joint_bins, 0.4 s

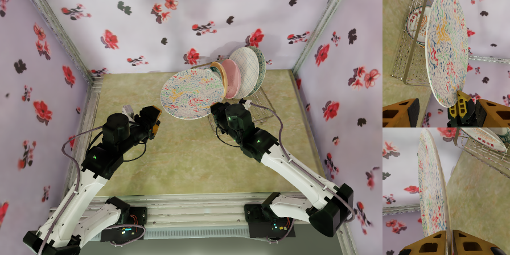R joints 40 71 64 -17 14 86, 333 -78 299, 83 39 -40, -28 -33 -90, 4. L joints -29 55 60 -25 8 -85, 281 123 332, 75 -57 -35, 26 -24 94, 51. Camera -109 6 982, 47 0 -88, -2 -100 -2

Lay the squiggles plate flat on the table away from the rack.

136 124 121 132 134 137 0 128 128 128 128 128 128 137
